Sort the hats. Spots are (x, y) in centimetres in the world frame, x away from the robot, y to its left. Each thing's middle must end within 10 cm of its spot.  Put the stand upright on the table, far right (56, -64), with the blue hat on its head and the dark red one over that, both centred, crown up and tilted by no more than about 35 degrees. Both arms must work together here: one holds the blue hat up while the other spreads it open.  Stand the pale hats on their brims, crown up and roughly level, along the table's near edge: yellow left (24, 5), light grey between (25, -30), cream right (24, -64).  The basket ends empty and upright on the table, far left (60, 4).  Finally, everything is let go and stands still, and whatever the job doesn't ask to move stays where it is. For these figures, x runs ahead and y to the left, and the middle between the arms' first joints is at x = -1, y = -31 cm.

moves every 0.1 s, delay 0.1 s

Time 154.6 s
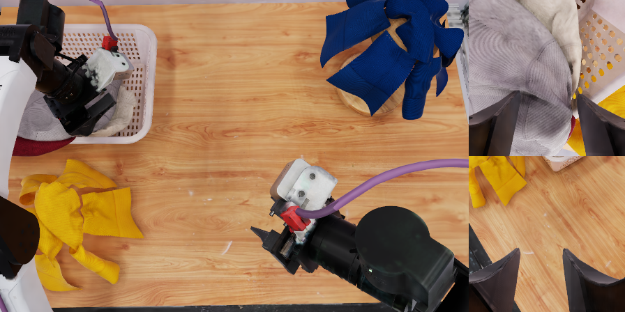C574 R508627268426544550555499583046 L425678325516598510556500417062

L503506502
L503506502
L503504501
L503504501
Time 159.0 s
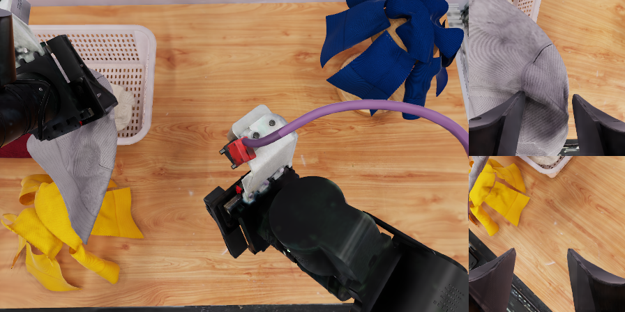C574 R495618275437552558574515566056 L451622306512576564589463527052

L523479497504459461490
L521478499505461464490
L518477500505464466490
L514477503505468471490
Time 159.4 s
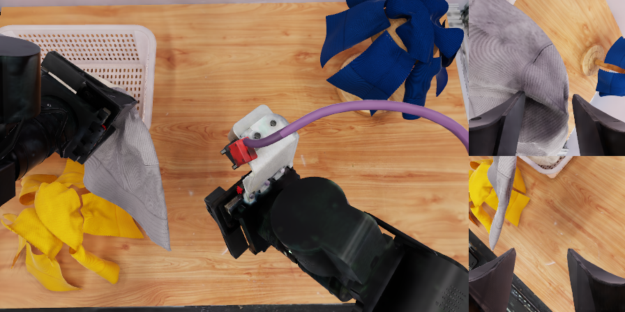C574 R496618275437552558574515566056 L459622302512575565560442555052

L510480503505472474490
L506482504506477479490
L503484503506481483490
L500483504507487488490
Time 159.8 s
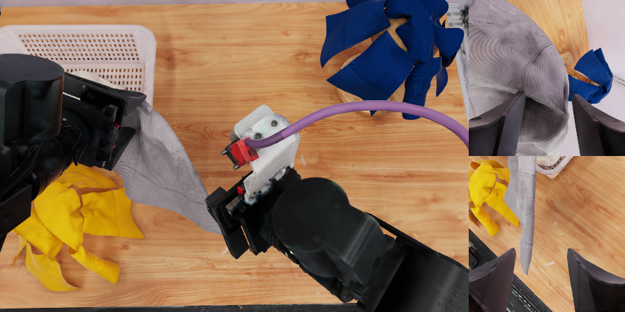C574 R496618275437551558573515566056 L464622301511573567533434567052

L499482505508491492490
L498484504508494495490
L498485503508495496490
L498486503507496497490
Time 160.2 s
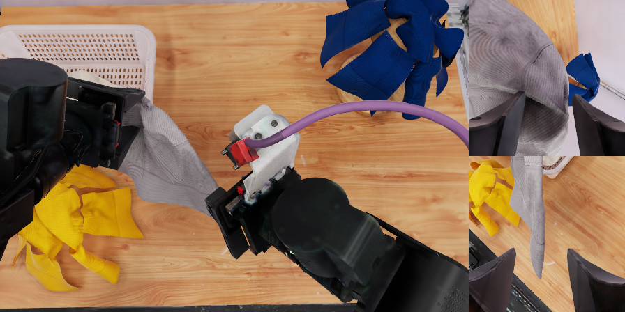C574 R496618275437551558573515566056 L465621302511573568524432569052

L498486502507496497490
L498486502507497497490
L499490502505498498490
L500495502503499499490
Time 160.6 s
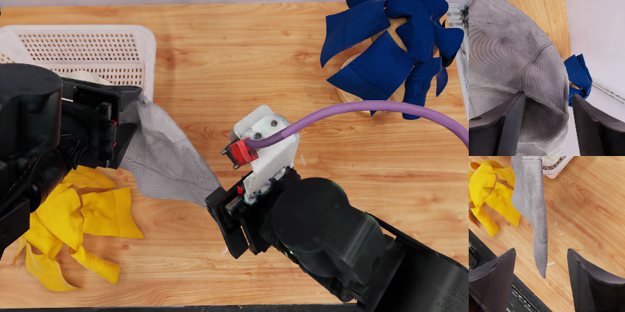C574 R496618275437551558573515566056 L464618301510569572521428566052

L501500503
L501503502
L501504501
L501504500
